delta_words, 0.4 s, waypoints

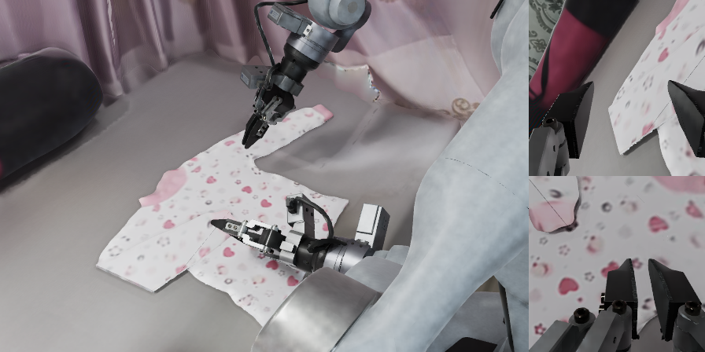R -33 626 875, -53 80 -29, -38 8 92, 14. L -62 634 655, -83 17 53, 43 80 41, 55. Camera 719, 0 63 78, 100 0 0

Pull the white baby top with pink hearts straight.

R left 40 down 15 near 60 tipnear 2 ccw 11 tipleft 9 open 11 L tipaway 0 open 1
